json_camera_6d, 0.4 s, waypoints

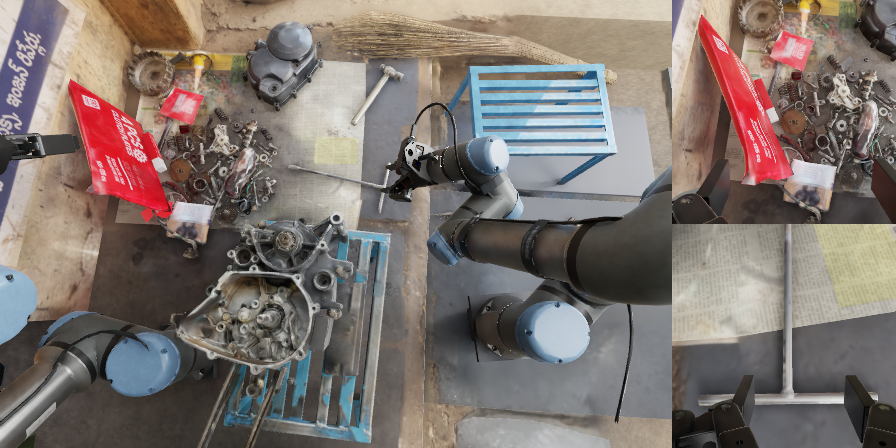R 136 -118 955, -54 5 84, 24 -95 21, 60. L -462 -129 584, 1 -28 96, 100 -5 -2, 88. Camera 1119, -2 -21 -98
{"right": {"position": [0.136, -0.118, 0.955], "rotation": [-0.810, -0.310, -0.498, 0.236, -0.949, 0.207], "gripper": 0.060}, "left": {"position": [-0.462, -0.129, 0.584], "rotation": [-0.059, -0.959, -0.276, 0.998, -0.055, -0.024], "gripper": 0.088}}

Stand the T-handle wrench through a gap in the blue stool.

{"right": {"position": [0.117, -0.107, 0.992], "rotation": [-0.808, -0.312, -0.500, 0.241, -0.949, 0.202], "gripper": 0.060}, "left": {"position": [-0.462, -0.129, 0.584], "rotation": [-0.059, -0.959, -0.276, 0.998, -0.055, -0.024], "gripper": 0.088}}
